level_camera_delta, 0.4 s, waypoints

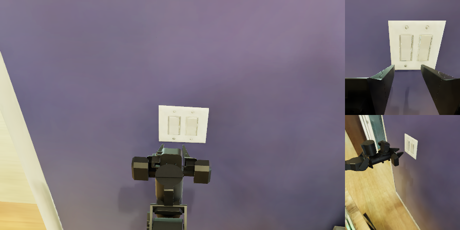R 8 747 680, 5 4 100, 100 1 -5, 48. Camera 1096, 1 68 73, 100 -1 0

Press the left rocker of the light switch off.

R498499455500500500538
